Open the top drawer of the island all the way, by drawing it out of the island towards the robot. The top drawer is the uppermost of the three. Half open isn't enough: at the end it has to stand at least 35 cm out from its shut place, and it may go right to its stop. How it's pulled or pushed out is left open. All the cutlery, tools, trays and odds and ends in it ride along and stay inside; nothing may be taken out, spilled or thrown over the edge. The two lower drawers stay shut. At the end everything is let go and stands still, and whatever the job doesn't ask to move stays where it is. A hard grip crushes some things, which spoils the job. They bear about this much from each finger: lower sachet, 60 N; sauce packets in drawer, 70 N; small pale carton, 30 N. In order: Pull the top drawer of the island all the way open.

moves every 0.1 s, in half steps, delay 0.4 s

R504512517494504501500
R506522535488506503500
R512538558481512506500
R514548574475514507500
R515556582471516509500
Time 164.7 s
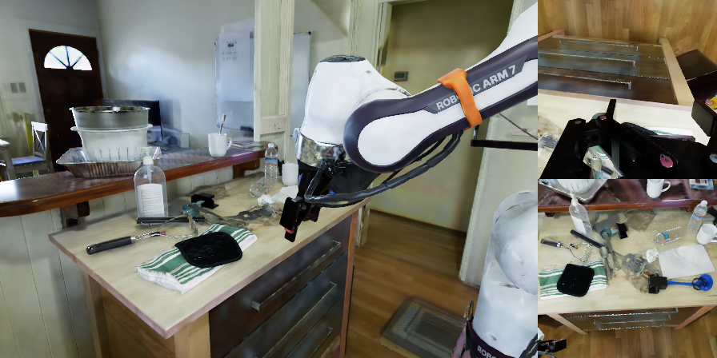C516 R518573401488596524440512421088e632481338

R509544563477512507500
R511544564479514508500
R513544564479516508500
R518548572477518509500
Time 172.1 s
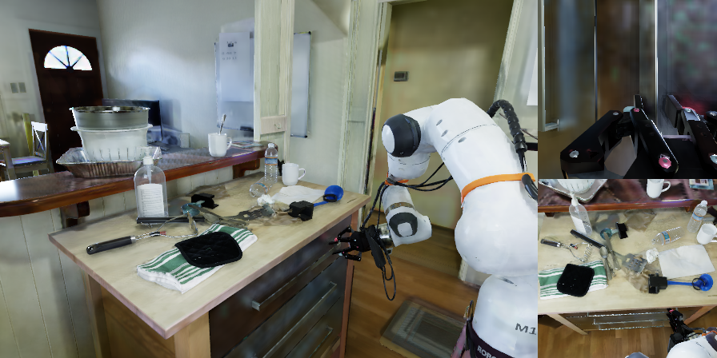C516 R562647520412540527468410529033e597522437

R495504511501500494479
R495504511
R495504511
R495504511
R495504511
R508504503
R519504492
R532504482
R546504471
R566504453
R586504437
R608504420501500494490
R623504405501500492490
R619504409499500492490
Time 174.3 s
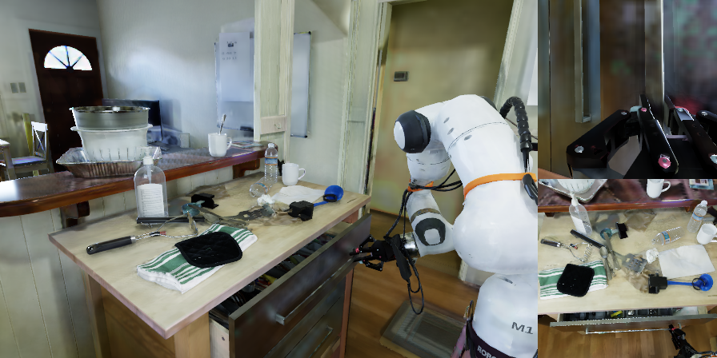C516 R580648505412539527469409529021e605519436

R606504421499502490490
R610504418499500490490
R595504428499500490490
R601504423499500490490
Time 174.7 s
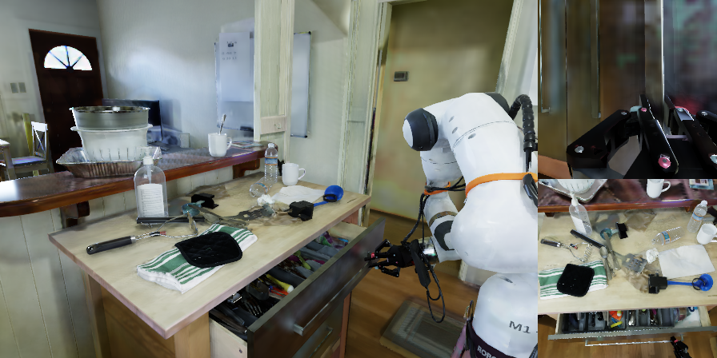C516 R591648496412539527469409529021e611517435

R606504419499500490490
R612504416499500490490
R597504426499500490490
R601504423499500490490
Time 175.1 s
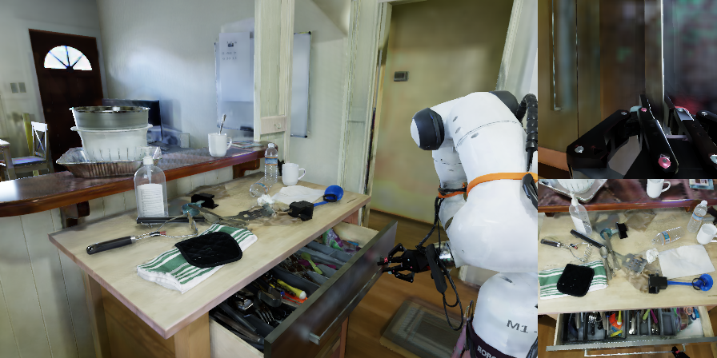C516 R601648488412539527469409529021e616517435

R606504421499500490490
R610504418499500490490
R595504428499500490490
R599502425499500492490
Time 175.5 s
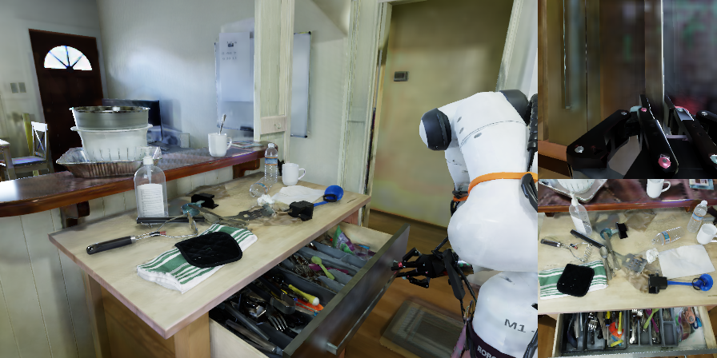C516 R610648480412539527469409529021e621516434

R603502423499500492490
R608502418499498492490
R590502434499498492490
R594502430501498492490
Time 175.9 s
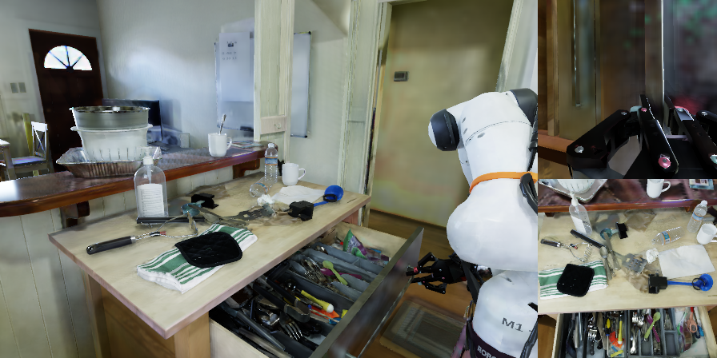C516 R618648473412540527468410529021e625516433

R597502426501498494490
R590502434501496494490
R590502432501496494490
R590502432501496494490
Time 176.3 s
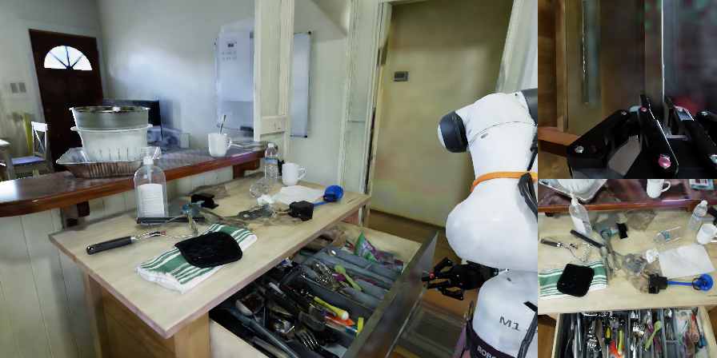C516 R628648466413540528468410529021e630517431

R575502446501496494520
R559502458501496494520
R544502471501496494520
R523500478500494496512
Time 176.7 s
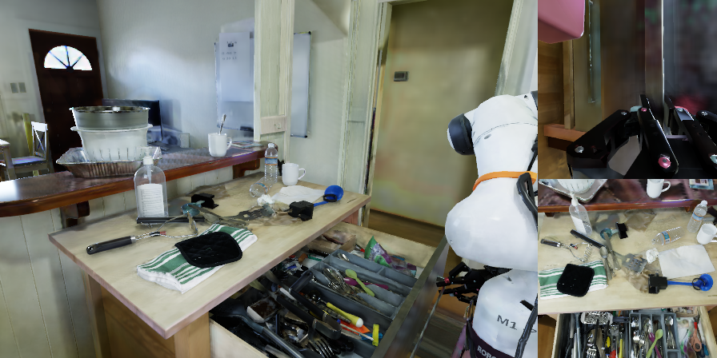C516 R636648459413540528468410529021e635518430

R506498483500492498500
R499498488500492500500
R497498492
R499498494
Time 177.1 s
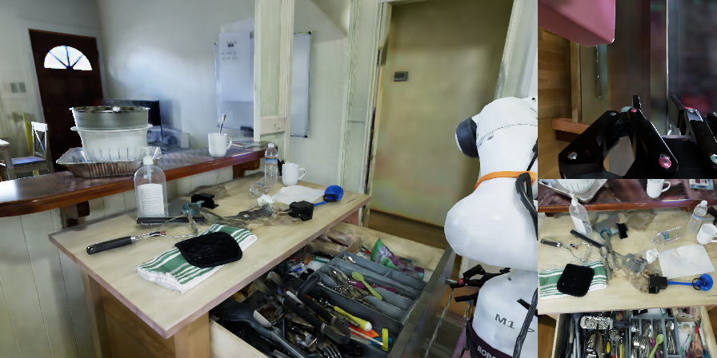C516 R644649455414542530467411530040e639519429

hold
hold
hold
hold
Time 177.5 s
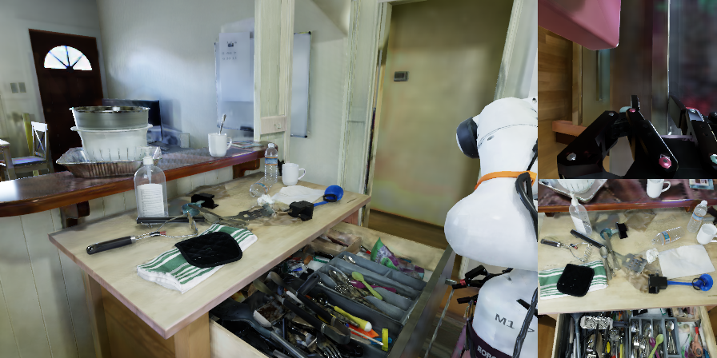C516 R644649453414542527465411529042e640519429

R513486495
R525470491
R533436492500500498524
R537406496500502498524
R524374503500504500540
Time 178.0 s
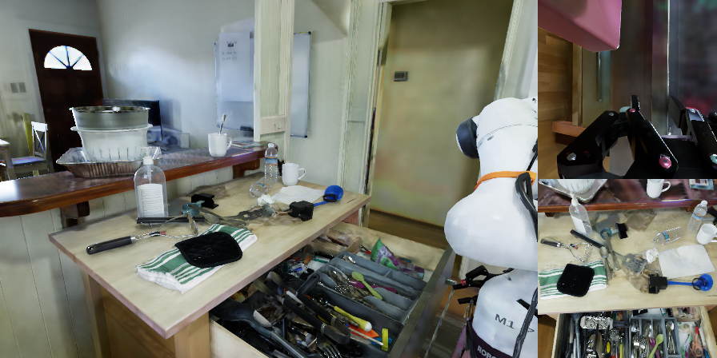C516 R644648453413542527465411529042e640519429

R511350509500504500533
R497380510500506500524
R487418509500506500514
R481456504498506500505
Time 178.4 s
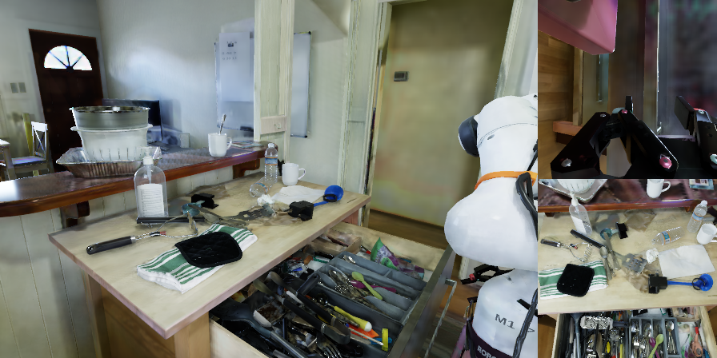C516 R649642450413542525464411528060e640516427

R482482498498506502500
R484494496496506500500
R488496499496506500500
R494494501
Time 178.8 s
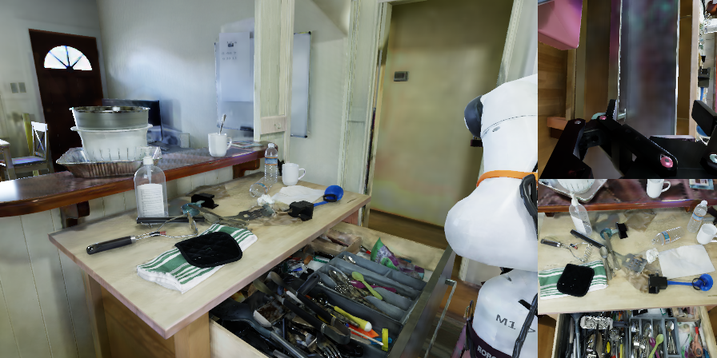C516 R652627452413543525464411527088e637506421

R499494506
R501496508
R501498506
R500500504
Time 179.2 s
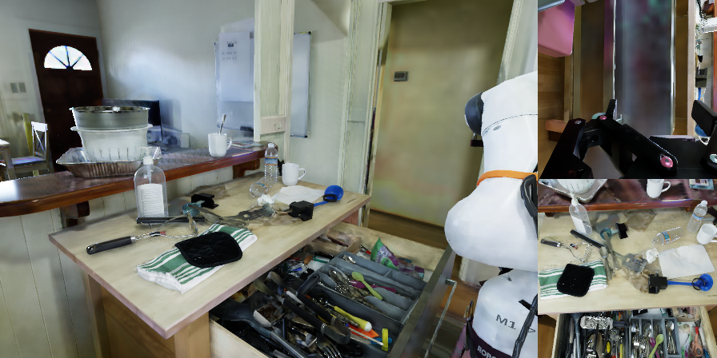C516 R650626451413541526466410528088e637504420

R500504502
R500506500
R500504500
R502504500
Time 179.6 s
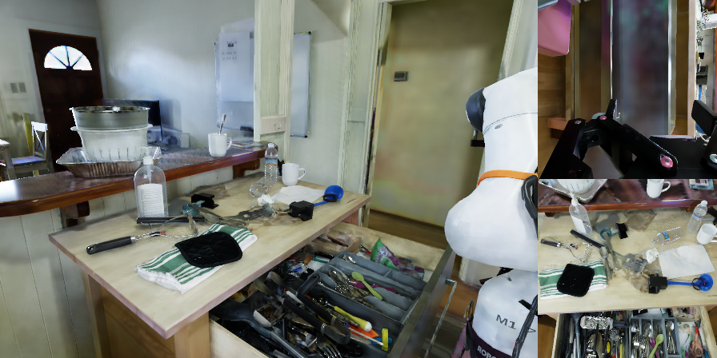C516 R650625451414543527465411529088e636502419

R504504498
R504504498
R504502498
R504502498
